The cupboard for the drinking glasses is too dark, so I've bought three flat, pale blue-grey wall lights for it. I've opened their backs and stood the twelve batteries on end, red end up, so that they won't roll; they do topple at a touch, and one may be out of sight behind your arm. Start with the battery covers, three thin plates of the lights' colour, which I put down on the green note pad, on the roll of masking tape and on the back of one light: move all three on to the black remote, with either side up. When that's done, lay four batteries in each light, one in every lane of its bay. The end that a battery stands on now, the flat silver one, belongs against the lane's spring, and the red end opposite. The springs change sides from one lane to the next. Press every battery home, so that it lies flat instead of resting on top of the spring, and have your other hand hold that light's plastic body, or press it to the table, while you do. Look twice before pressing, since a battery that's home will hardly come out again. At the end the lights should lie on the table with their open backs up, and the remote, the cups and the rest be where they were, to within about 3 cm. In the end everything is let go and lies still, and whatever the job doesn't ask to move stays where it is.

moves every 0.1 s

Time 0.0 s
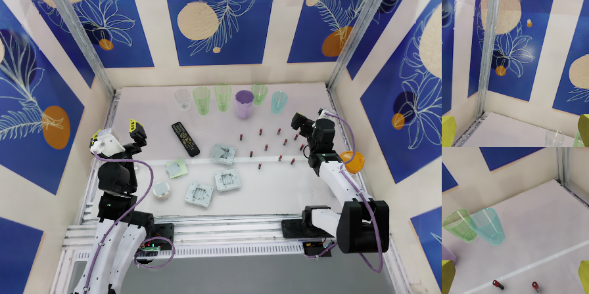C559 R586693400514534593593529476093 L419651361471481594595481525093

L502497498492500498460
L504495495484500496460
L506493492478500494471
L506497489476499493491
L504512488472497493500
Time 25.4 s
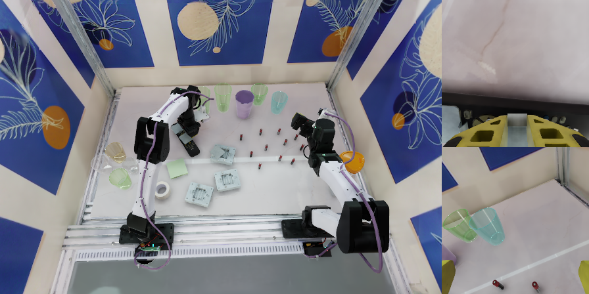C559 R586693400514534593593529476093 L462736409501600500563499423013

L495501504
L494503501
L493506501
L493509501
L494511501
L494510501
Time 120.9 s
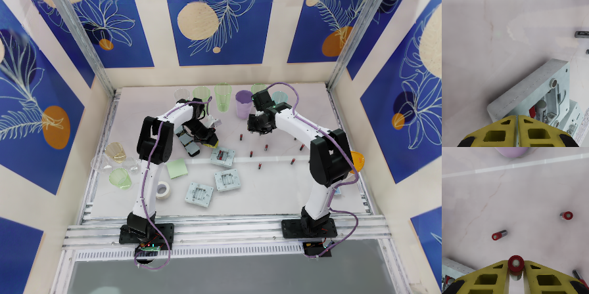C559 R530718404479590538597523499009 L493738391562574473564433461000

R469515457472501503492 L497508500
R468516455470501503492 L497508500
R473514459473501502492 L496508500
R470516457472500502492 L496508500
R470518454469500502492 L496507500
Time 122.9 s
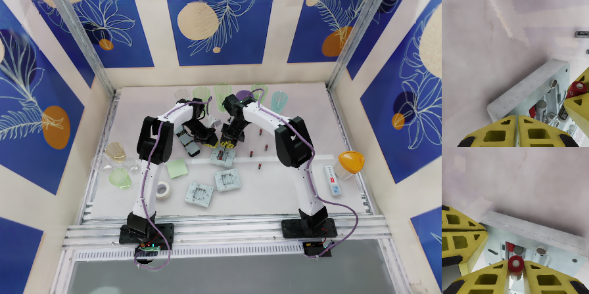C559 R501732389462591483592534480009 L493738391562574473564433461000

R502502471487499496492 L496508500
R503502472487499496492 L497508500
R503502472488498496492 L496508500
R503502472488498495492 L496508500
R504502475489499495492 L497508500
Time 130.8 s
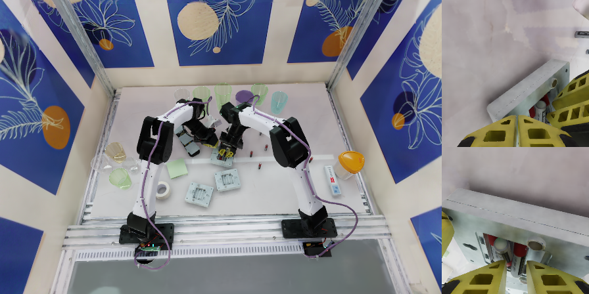C559 R500737380465589471593529478014 L493738391562574473563433461000

R501480500501500497500 L496508500
R500478500502501495500 L496508500
R499480498503502490500 L496508500
R500485495504504485500 L496507500
R500490492504505481500 L496508500
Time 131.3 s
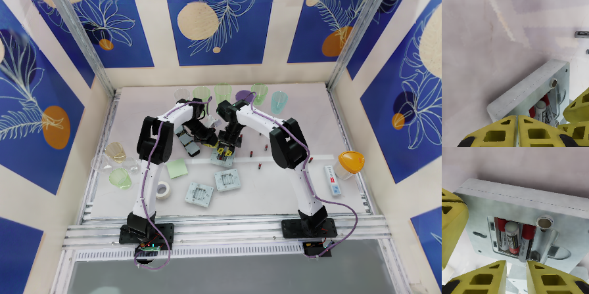C559 R499733380471592473595523477014 L493738391562574473563433461000

R502495492503506479500 L496508500
R505498496502505483500 L496508500
R508505498501505485500 L496508500
R511513498500505485500 L496508500
R510513498499503487500 L496508500
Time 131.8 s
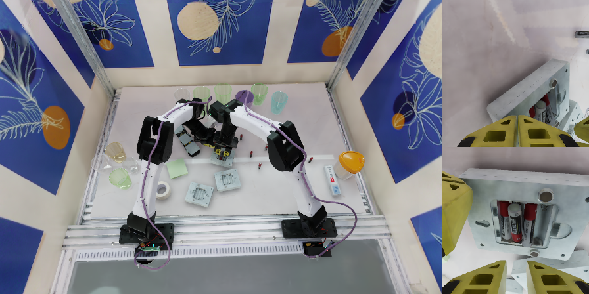C559 R498731378482596478596512473014 L493738391562574473563433461000

R507511498499502490500 L496508500
R505507499499501492500 L496508500
R505506500500501493500 L496508500
R505506500500500494500 L496508500
R505506500499500494500 L496508500
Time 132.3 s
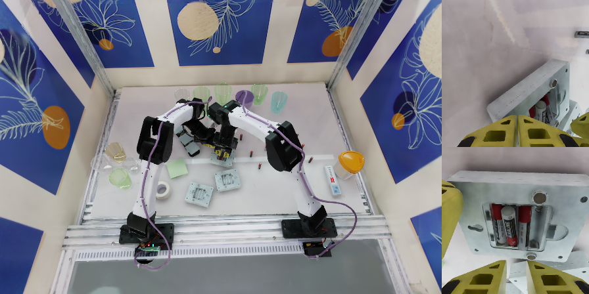C559 R499732378485597478596508472014 L493738391562574473563433461000

R504505499499500495500 L496508500
R503504499499500497500 L496508500
R502501498 L496508500
R501500499 L497508500
L496508500
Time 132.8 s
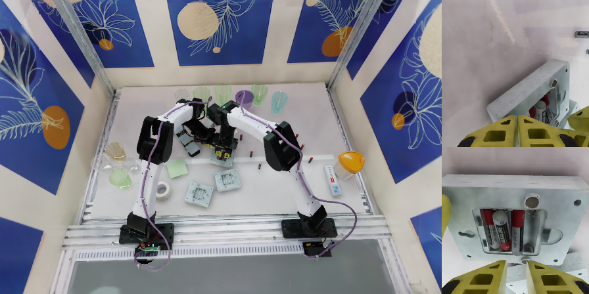C559 R500734378489597477596505472014 L493738391562574473563433461000

L496508500
L496508500
R499497500 L496508500
R499495500 L496508500
R499494501501499500500 L496508500
R499494501503499500500 L496508500
R500496502506497499500 L496508500
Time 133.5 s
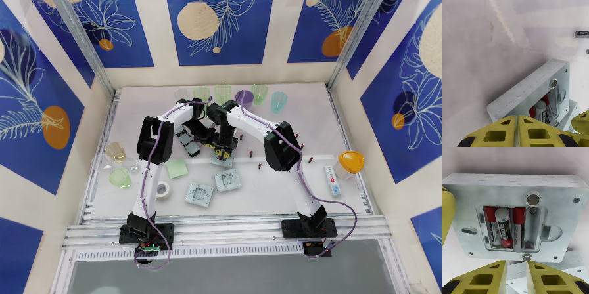C559 R500733378489597478596504473014 L493738391562574473563433461000

R500496502509496499500 L496508500
R500495504514494499500 L496508500
R499493506519493500500 L496508500
R495486512526491502500 L496508500
R492481517530489504500 L496508500
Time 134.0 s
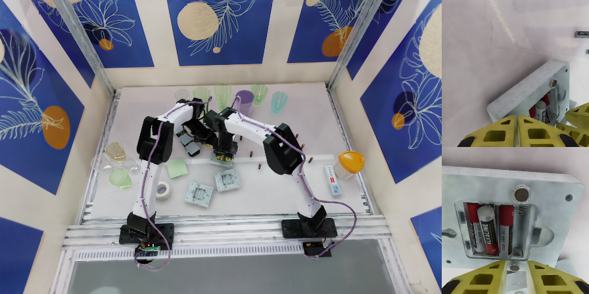C559 R502736375498599489598500480014 L493738391562574473563433461000

R491482519529489504500 L496508500
R491484522526491505500 L496508500
R492485523524492505500 L496507500
R493484522523493505500 L496508500
R492483520523492505500 L496508500
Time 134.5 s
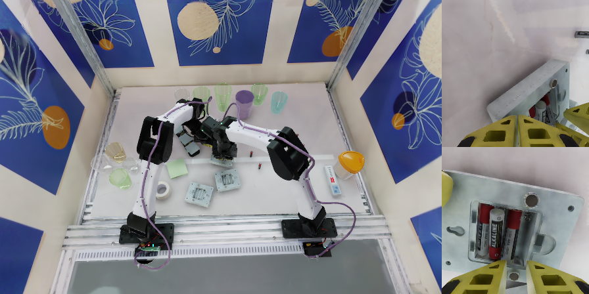C559 R502736377500600510600501491014 L493738391562574473563433461000

R491482519523492505500 L496507500
R491482519523492505500 L496508500
R491482519523492505500 L496508500
R491483520527491505500 L496508500
R491484522530490504500 L496507500
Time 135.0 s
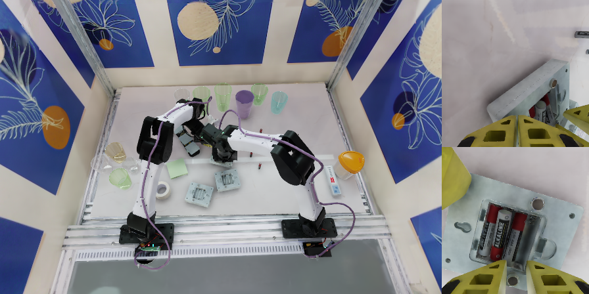C559 R501736377499596528600500502014 L493738391562574473563433461000

R491484523531490504500 L496508500
R490485524530490504500 L496508500
R491485525528492504500 L496508500
R491485525526493505500 L496508500
R492486525522495505500 L496508500
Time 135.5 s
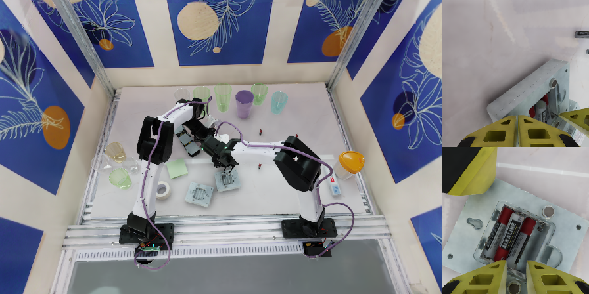C559 R500737378495588548599497515014 L493738391562574473563433461000

R492486523519497506500 L496508500
R495486521515499505500 L496507500
R495485518512500506500 L496508500
R495485517511500506500 L496508500
R495485517510501507500 L496508500
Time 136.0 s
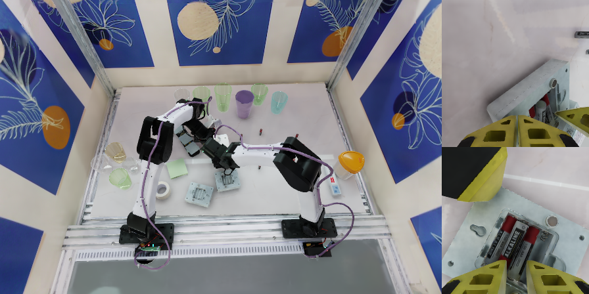C559 R500737379495584553598495518014 L493738391562574473563433461000

R495485517510501507500 L496508500
R495485516509501507500 L496508500
R495485516509501506500 L496508500
R494485515508502506500 L496508499
R494486514507502506500 L496508499500500503500
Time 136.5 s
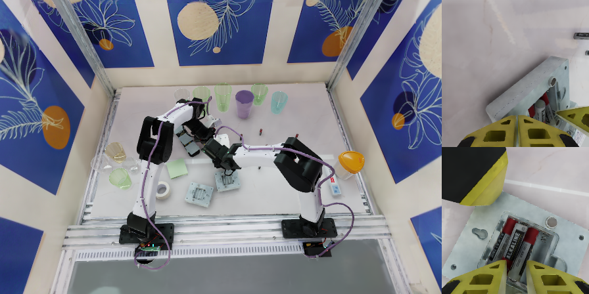C559 R500737381493582557598495518014 L493737391562574474563433461000

R494487512505502506500 L495508499500500503500
R494490507503501505500 L495508499499500503500
R495494499 L496507498499500503500
R496498495 L496507498
R497500494 L496507498
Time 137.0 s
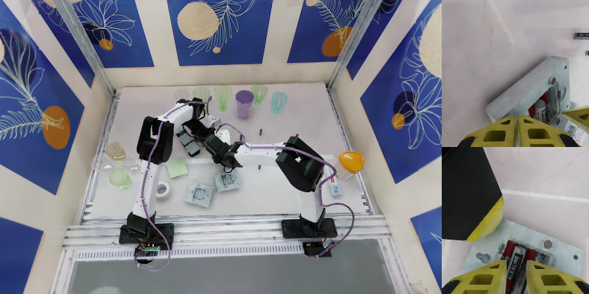C559 R499733385491578562599499515014 L493738391562574474563433461000

R498501494 L496507498
R499502495 L496507498
R499502495 L496507498
R499502495 L496507498
R499502496 L496507498
R499502496 L496507498
R500501497 L496507498
R500501498 L496507498
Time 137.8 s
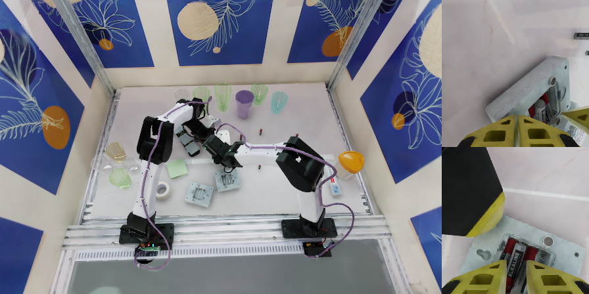C559 R499734385491579560599499516014 L493738391562574474563433461000

L496507498
L496507498
L496507498
L496507498
L496507498
L496507498
L496507498
R500499503500500500493 L496507498
R501500506500500500493 L496507498
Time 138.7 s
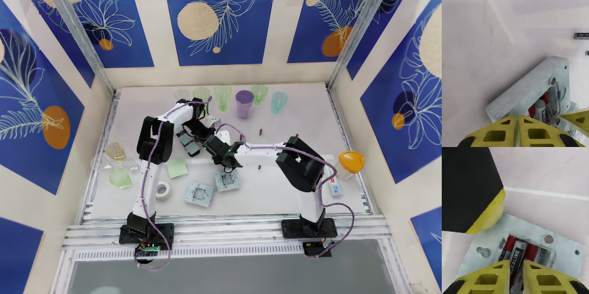C559 R499734384491579560599499516006 L493738391562574474563433461000

R501501510 L496507498
R501501514 L496507498
R500502515 L496507498
R502504516 L496507498
R504508513 L496507498
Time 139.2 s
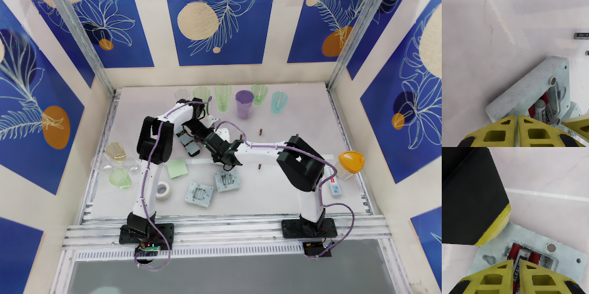C559 R498732386489579560599501517004 L493738391562574474563433461000

R503511510 L496507498
R503513508 L496507498
R502514508 L496507498
R503516508 L496507498
R504518507 L496507498
R506523505498500497500 L496507498
R509528503497500496500 L496507498
R515538497494500493500 L496507498
R522549491490500489500 L496507498
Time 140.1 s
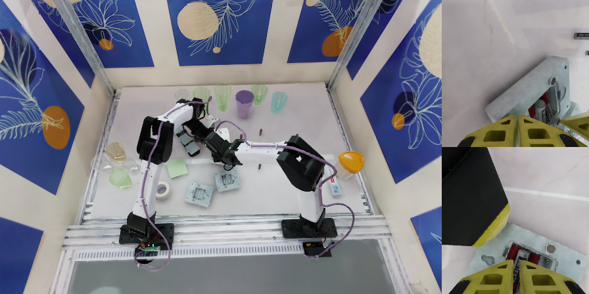C559 R498733386489580559598500518004 L493738391562574474563433461000

R525553488489500488500 L496507498
R527552487488500487500 L496507498
R525543490490500489500 L496507498
R525542490490500489500 L496507498
R514526500496501494500 L496507498
R504510510502501500500 L496507498
R504510510 L496507498
R504511509 L496507498
